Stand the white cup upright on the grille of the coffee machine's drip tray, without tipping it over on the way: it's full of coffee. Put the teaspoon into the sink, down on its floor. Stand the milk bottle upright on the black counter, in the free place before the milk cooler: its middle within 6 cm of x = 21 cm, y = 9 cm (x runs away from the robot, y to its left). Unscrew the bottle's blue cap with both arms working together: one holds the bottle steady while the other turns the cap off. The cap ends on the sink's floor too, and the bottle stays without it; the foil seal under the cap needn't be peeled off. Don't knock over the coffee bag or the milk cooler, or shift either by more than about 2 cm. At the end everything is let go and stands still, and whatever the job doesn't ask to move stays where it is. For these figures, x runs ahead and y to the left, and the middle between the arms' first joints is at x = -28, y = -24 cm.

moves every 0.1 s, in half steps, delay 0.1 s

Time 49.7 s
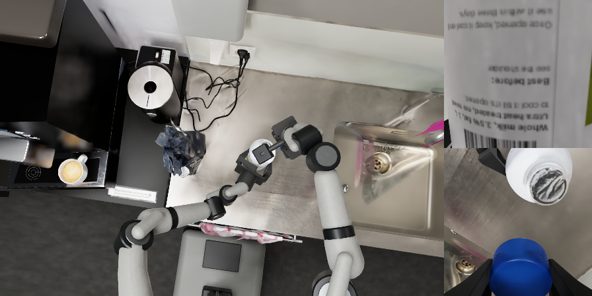C581 R550749294499600500452500588037e562691204 L541794296548527583414498551074e449729229

R498496502 L520448509509502493490
R498496502 L518448509511502492490
R498496502 L515456508509502495490
L512474502506502497490
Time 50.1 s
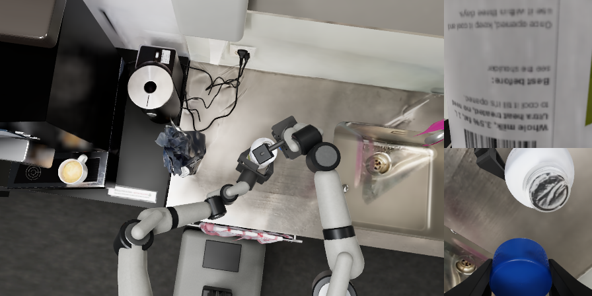C581 R550749294499600500452500588037e562691204 L543790297549524584414498551074e449728229

L506490499
L504496499
L502496500
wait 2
R502506500500500502490e504504501
R512524502499508506490e518512501
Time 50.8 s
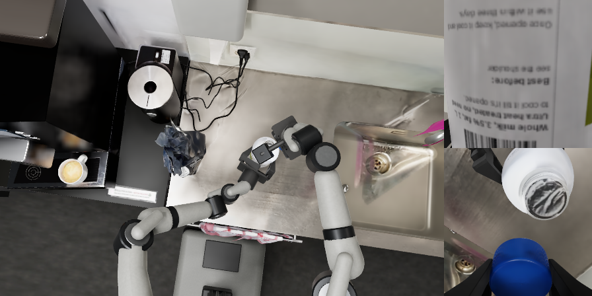C581 R550749295499600501452499588037e562691204 L543788297550523584414498552074e450728229

R529550506500520512490e537528502
R554580506499534518490e557544499
R577602502497542519490e568558496
R595616497497550519490e577568490
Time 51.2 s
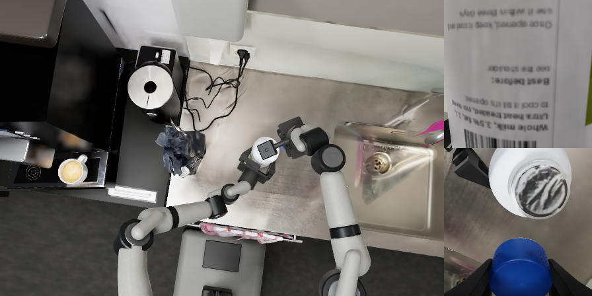C581 R554758296489599503466494594037e569696204 L544788297550523584414498552074e450728229

R609628487498556516490e582574479
R628638474500562512490e584580467
R647642459499566504490e582582457
R663640440497568496490e577580448
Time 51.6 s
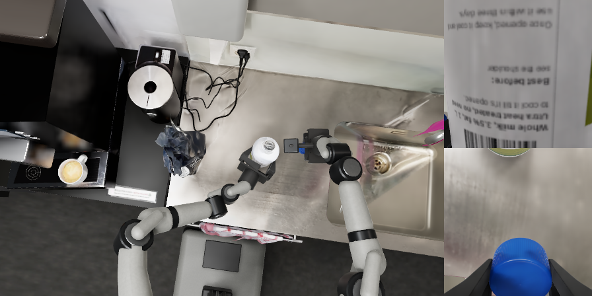C581 R575781295481598511506490599037e584710200 L544788297550523584414498552074e450727229

R670636421496568490490e569576439
R673624400495564483490e561566434
R670608385494560475490e552556431
R660586380493554471490e542544433
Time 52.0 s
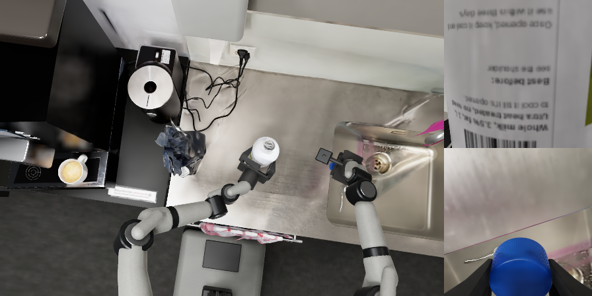C581 R608805281496599517549487586037e597724188 L544788297550523584414498552074e450727229

R643566381491546469490e533534438
R624548386491536471490e526524445
R598532402492528473490e519516455
R573518422493520479490e513510466
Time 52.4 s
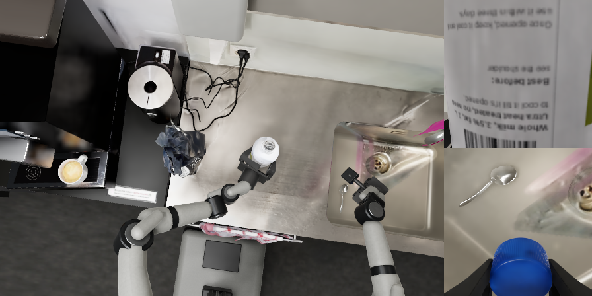C581 R635816260520597511569478569037e604730178 L544788297550523584414498552074e450727229

R543510453496512486490e507506479
R521504479499506494490e503502491
R509500493
R505500495
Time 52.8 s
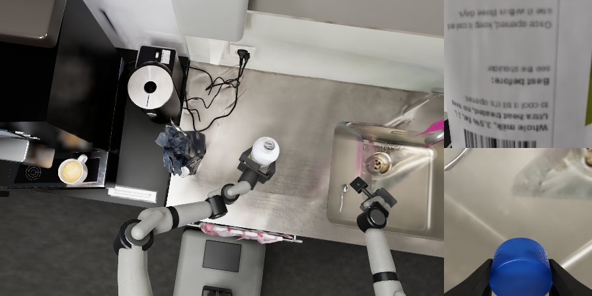C581 R642818252528596507572474565037e605731174 L544788297550523584414498552074e450727229

R505500495
R505498495
R503498495
R503500495
R501502496
hold
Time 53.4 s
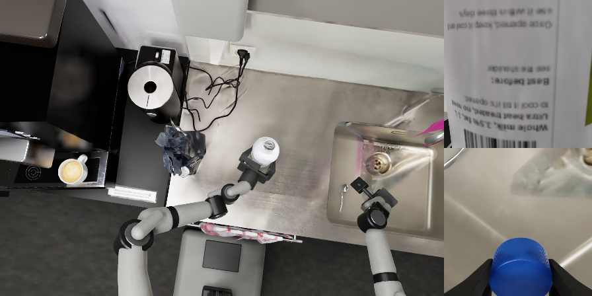C581 R643817252529596507572474565037e605731174 L544788297550523584414498552074e450727229

hold
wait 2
R500516500 L489500492500498500490
R500530500 L475500482
R496552501 L455504469500496500490
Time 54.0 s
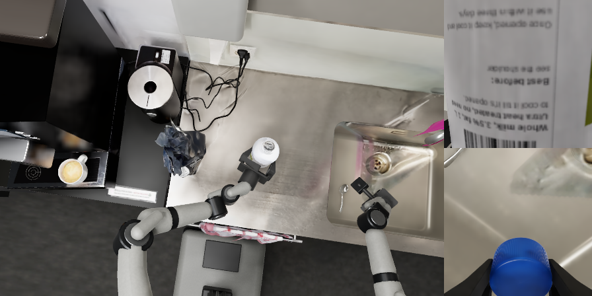C581 R643818251529595507572473564037e605732174 L543787296550522584414499551074e448727229

R494566503 L436510467498492502490
R492572503 L426512467499492504490
R492574503 L428506467500492502490
R493574505 L432502466500492502490
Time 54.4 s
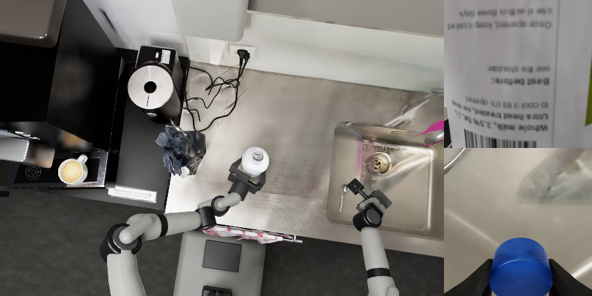C581 R644830251529595507572473564037e603740176 L533787288547522585413499549074e442723226

R490574504 L434506464500492502490
R488574504 L433506462500494502490
R490572504 L431508462498494502490
R490570504 L429508462498492502490
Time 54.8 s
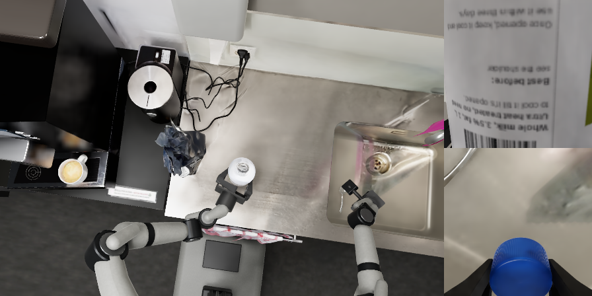C581 R644844251529595507572473564037e600749180 L522787279544521587411499545074e435719223

R491568505 L429506462498492502490
R493560505 L433506460498492502490
R493554505 L431506460500492502490
R495544507 L431506462500492502490e456494466
